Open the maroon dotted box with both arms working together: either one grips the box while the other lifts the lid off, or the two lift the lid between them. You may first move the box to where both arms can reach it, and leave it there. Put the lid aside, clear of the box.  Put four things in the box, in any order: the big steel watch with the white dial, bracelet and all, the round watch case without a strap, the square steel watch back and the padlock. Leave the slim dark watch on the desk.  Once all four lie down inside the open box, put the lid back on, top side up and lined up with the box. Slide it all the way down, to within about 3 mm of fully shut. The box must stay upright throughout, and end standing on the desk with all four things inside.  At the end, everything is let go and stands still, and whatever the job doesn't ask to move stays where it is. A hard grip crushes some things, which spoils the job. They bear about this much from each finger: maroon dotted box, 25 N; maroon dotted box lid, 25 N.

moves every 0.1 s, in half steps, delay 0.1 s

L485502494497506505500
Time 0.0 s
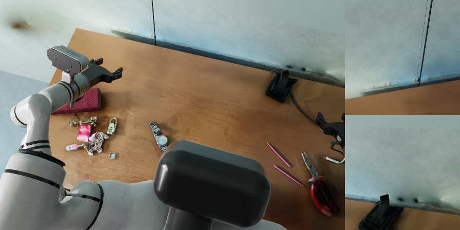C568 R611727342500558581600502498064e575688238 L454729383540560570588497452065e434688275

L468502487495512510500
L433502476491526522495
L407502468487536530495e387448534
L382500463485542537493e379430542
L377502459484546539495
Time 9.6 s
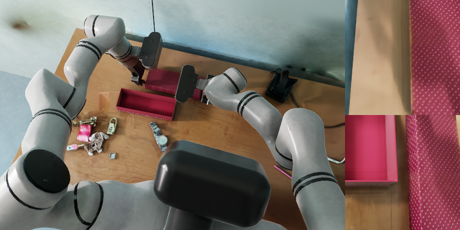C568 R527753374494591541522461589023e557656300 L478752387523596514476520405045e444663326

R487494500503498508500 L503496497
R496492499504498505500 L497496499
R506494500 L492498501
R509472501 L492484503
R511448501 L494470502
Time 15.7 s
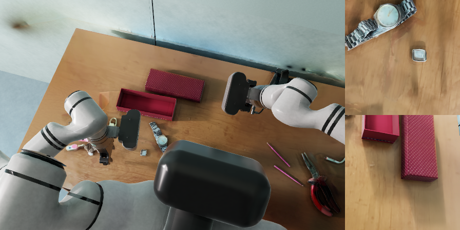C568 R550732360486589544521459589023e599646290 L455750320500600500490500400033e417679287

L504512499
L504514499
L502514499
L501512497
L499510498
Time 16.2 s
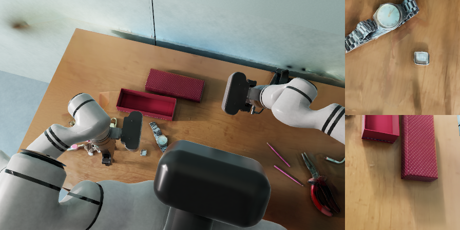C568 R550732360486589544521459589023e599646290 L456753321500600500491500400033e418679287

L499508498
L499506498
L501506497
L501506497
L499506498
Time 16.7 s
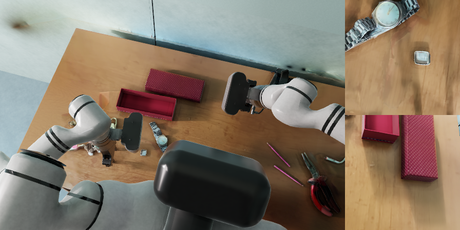C568 R550732360486589544521459589023e599646290 L456754321500600500491500400033e418680286

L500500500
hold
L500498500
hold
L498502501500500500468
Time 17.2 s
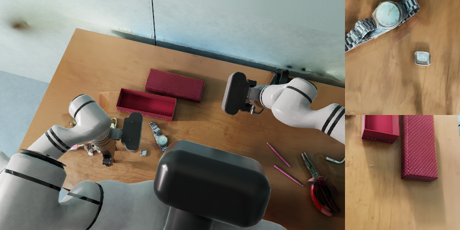C568 R550732360486589544521459589023e599646290 L456754321500600500490500400032e418680286

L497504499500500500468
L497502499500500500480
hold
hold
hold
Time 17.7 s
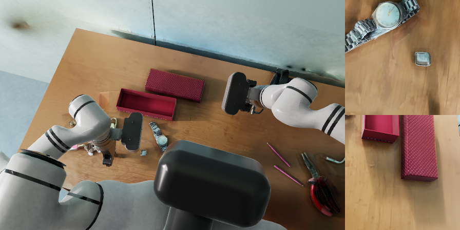C568 R550732360486589544521459589023e599646290 L456755321500600500490500400000e417679286

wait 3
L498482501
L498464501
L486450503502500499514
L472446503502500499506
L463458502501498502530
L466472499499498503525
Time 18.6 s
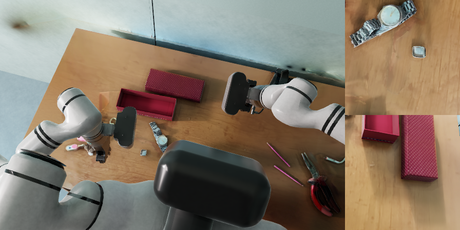C568 R550732360486589544521459589023e599646290 L452745321501600501491501400010e415677287

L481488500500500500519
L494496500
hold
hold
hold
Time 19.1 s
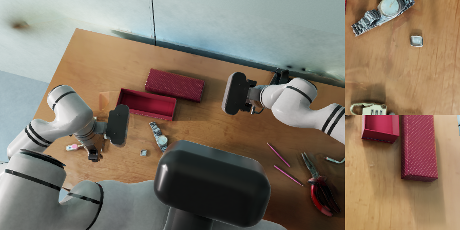C568 R550732360486589544521459589023e599646290 L449742321500600501491501400032e412676287

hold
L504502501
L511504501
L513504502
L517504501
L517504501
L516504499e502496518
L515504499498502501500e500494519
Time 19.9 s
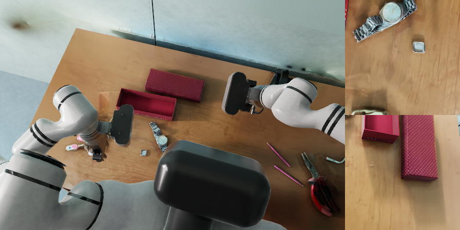C568 R550732360486589544521459589023e599646290 L452743321500600501491501400032e414677288

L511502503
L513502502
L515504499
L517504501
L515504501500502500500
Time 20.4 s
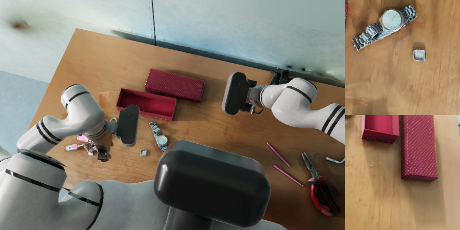C568 R550732360486589544521459589023e599646290 L455744321500600500490500400032e415676291

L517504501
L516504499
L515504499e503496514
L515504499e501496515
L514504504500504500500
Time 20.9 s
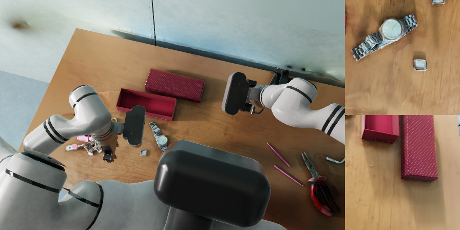C568 R550732360486589544521459589023e599646290 L459745321500600500490500401032e417677293

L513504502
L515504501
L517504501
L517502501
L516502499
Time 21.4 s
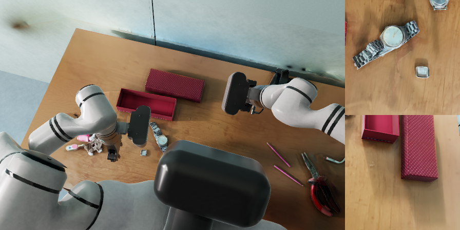C568 R550732360486589544521459589023e599646290 L461745322500600500489500401032e419677295

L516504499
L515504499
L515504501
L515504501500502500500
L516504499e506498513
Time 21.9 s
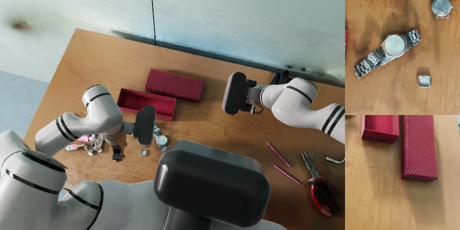C568 R550732360486589544521459589023e599646290 L464746322500600500488500401032e421678297

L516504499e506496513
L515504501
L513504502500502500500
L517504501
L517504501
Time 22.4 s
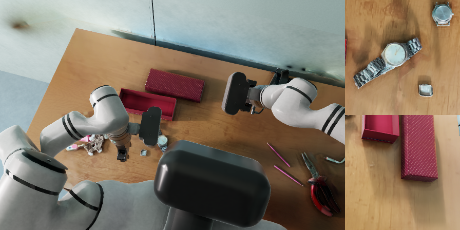C568 R550732360486589544521459589023e599646290 L468747322500600500488500401032e423678299

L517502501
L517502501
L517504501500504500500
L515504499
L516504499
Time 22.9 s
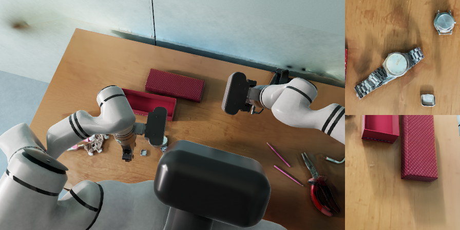C568 R550732360486589544521459589023e599646290 L471748322500600500486500401032e426679300

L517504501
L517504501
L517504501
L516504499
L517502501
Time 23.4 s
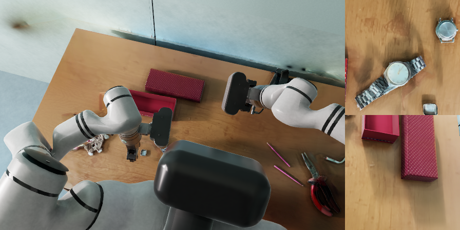C568 R550732360486589544521459589023e599646290 L474749323500600500486500401032e428679301

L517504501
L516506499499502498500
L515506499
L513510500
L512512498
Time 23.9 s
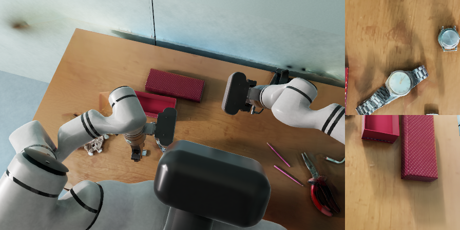C568 R550732360486589544521459589023e599646290 L477750323500600500486500401032e430680302

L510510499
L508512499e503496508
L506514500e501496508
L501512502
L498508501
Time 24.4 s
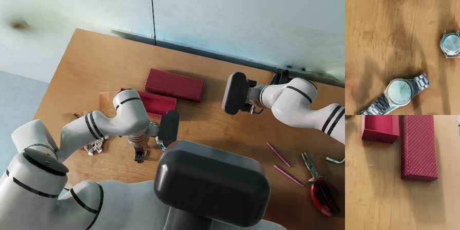C568 R550732360486589544521459589023e599646290 L479753323501600499485500401032e431680302

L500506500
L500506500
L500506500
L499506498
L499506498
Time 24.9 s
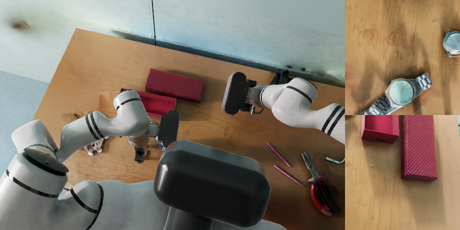C568 R550732360486589544521459589023e599646290 L479754323501600500485500401031e431680302

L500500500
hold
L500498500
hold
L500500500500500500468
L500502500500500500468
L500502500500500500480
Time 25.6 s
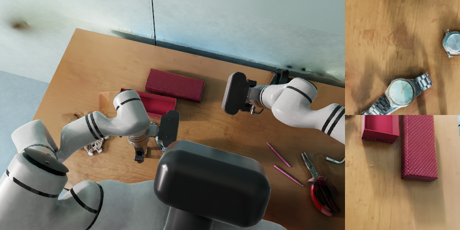C568 R550732360486589544521459589023e599646290 L479754323501600500485500401020e431680302

L500502500500500500482
L500502500500500500482
L500502500500500500482
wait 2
L500476500
L500452500
L503436509
L501436515
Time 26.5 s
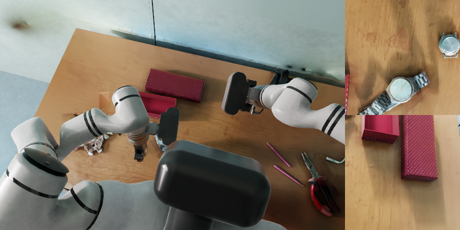C568 R550732360486589544521459589023e599646290 L479748323501600499486499401019e432679304

L504454524502480499490
L503476527500462500490
L506490538500446500490
L513496551500436500490e523488524
L513498559500434500490e523484530
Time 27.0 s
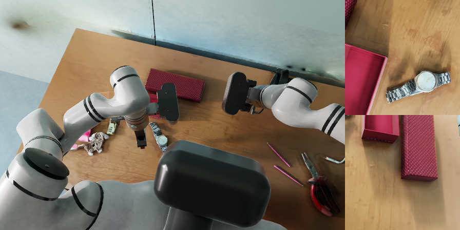C568 R550732360486589544521459589023e599646290 L479740331501600500518500402019e436677309

L513496565502434499490
L511498564501432502490
L516498560500432500490
L518498561502432499490
L516498562502432499490e531478530
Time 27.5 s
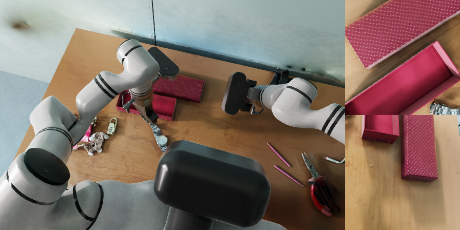C568 R550732360486589544521459589023e599646290 L481740347499600500573500432019e443674315

L517500558499436498490e529474530
L513498557502440499490
L508506542502458499490
L509514527500474500490
L506536513500488500490
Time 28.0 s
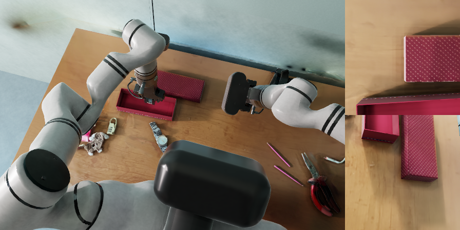C568 R550732360486589544521459589023e599646290 L483742359499600500597501476019e450670320

L506552506
L505548503
L504534507
L506524513
L508522512
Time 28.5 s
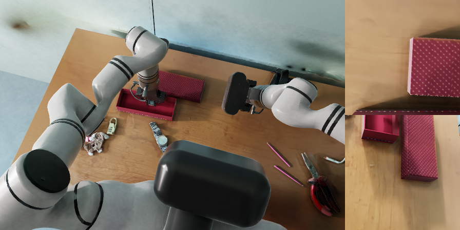C568 R550732360486589544521459589023e599646290 L484751362499600500598501479019e453670320

L506514506500500500514e503490509
L507504502499500498507e498492507
L504500501
hold
hold
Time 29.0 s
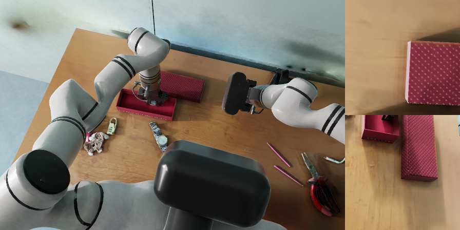C568 R550732360486589544521459589023e599646290 L485754363500600500598500479026e454668321

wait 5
L499472498
L498446494
L499430490
L497426484
L508450460498498501500
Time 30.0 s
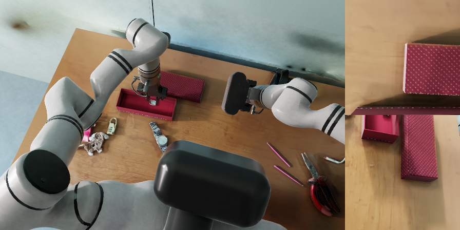C568 R550732360486589544521459589023e599646290 L485743362500600500598500479025e452668322

L517476437496496499500
L530498395491496499508
L541502370491494497508
L546506354488494496513e503542453
L547504356488494496509e504534456
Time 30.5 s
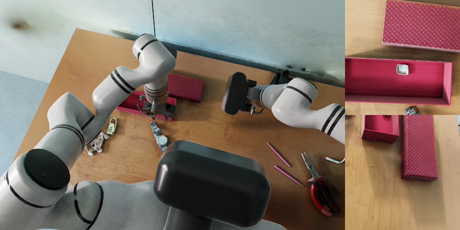C568 R550732360486589544521459589023e599646290 L492737341502600497599497485033e452674315

L544502361491496497513
L545502365491496497508
L535502396492496496508
L524500427495498497500e503506489
L509500465e494496506
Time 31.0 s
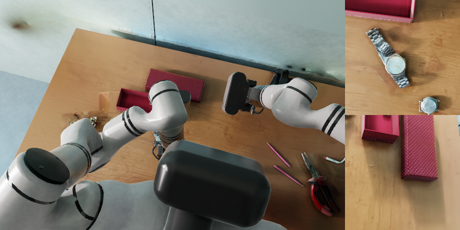C568 R550732360486589544521459589023e599646290 L503737310506599490599494491049e456682304

L504500492
hold
hold
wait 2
L501514508503500501500
L503528516508500504500
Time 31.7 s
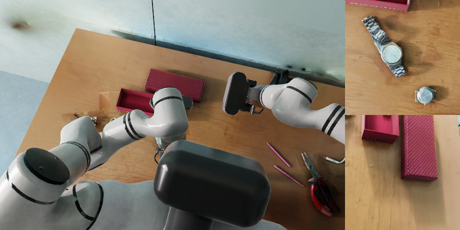C568 R550732360486589544521459589023e599646290 L504738308506599490599494491050e455681305

L504546524515498508500
L505556528518498509500e496490520
L505554515510500505500e489486525
L498548513
L497534505
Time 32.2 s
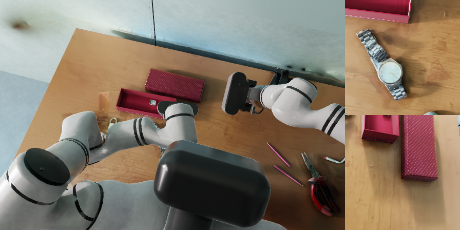C568 R550732360486589544521459589023e599646290 L505750313501600500600499491050e454680307

L498522501
L499510498500500500460e494488519
L499504498500500500460e494488519
L499500503500502500461
L498500501500500500468
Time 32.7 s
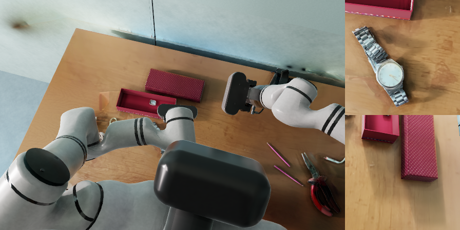C568 R550732360486589544521459589023e599646290 L505754313500600500600500491033e453679309

L498500501500500500468
L500500500500500500468
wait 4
L500476500
L500452500
L495438510
L489434518e499462549
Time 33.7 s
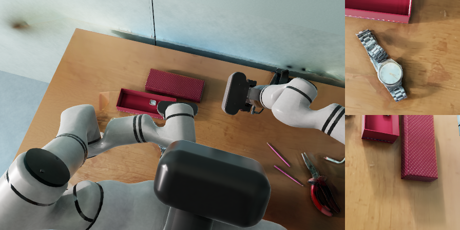C568 R550732360486589544521459589023e599646290 L505747313501600500600499491033e453677311

L477454544501502502490e480454555
L463474567503506501490
L448490596503504501490
L438496611501504502490
L429500623501502502490
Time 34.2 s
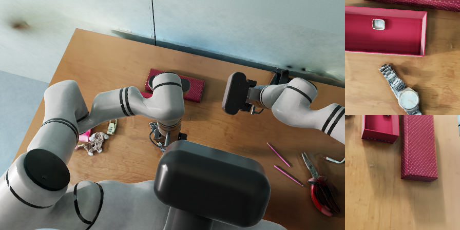C568 R550732360486589544521459589023e599646290 L497739328501600499599499485033e447669321

L430498620500504500490
L435498614502504499490
L440498611503502501490
L456504584
L470508561502500499490
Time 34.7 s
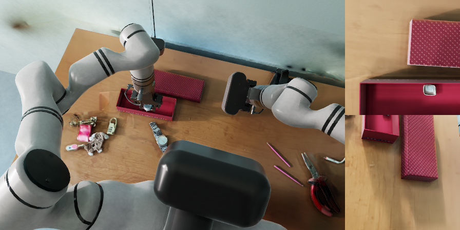C568 R550732360486589544521459589023e599646290 L481740356500600500598500481033e438660326

L487530530
L492550515
L501548504
L503536503
L505528509
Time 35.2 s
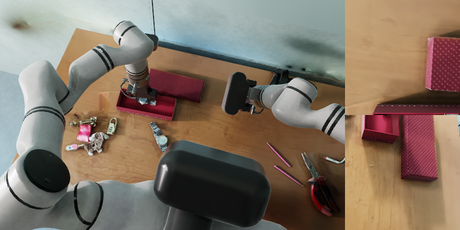C568 R550732360486589544521459589023e599646290 L477748363500600500598500481034e440660327

L506524511
L504514505500502500514
L503504501500502500506
L502500499500500500505
hold
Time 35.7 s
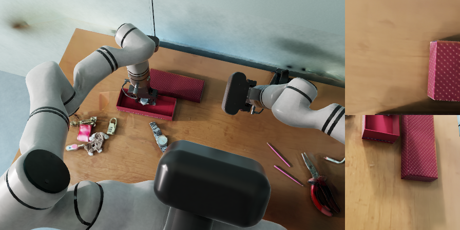C568 R550732360486589544521459589023e599646290 L478752364500600500598500480040e442661327

hold
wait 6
L499478498
L501454496
L492434496
L487428494
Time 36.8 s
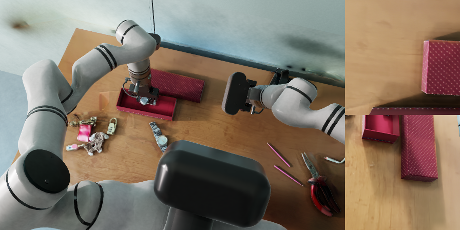C568 R550732360486589544521459589023e599646290 L479746363500600500598500480040e440660327

L468452475
L449478456501502502500
L420498425
L408502408
L398506403497500503500
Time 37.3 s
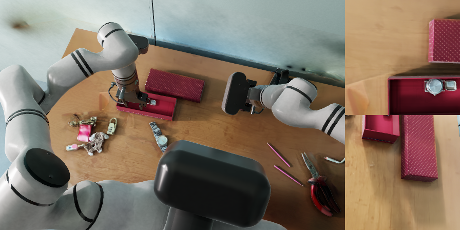C568 R550732360486589544521459589023e599646290 L470737352501600501598499478040e426659322

L404506408
L426504430e436512429
L446502453e458510444
L474502479
L489502491
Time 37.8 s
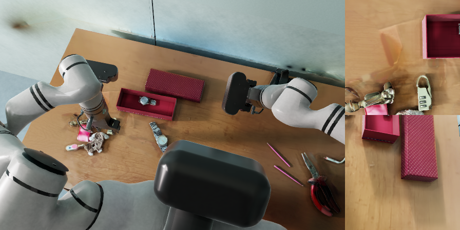C568 R550732360486589544521459589023e599646290 L453738334500600500597500478040e409662307

L496498501
L496498501
L496500501
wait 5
L503510516500494500500
L506520532499488498500
L512534536501486497494
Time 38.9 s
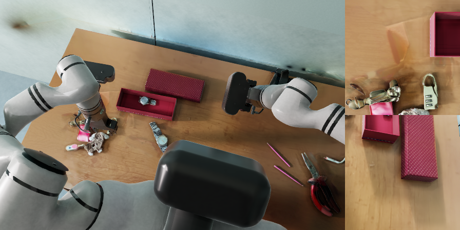C568 R550732360486589544521459589023e599646290 L451740336499600499598501481040e409663306

L513544534501486497494
L511552515500494500500
L508554504
L508542497
L503528497
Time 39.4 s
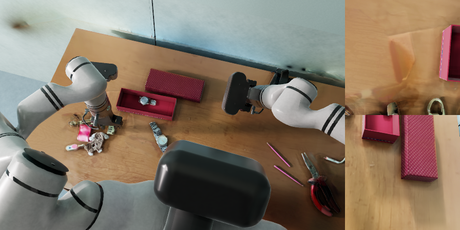C568 R550732360486589544521459589023e599646290 L453751341500600501599500488034e413667307

L505514496499500498466
L503506497499500498466
L503502497500500500478
L503502497500500500479
L503502497500500500479
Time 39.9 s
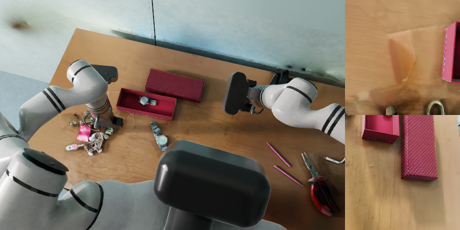C568 R550732360486589544521459589023e599646290 L453753341500600501599500488022e414668306

L503502497
L501502497
L501502497
L503502497
L503502497
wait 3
L501478497
L501454497
L501438508
L503434516
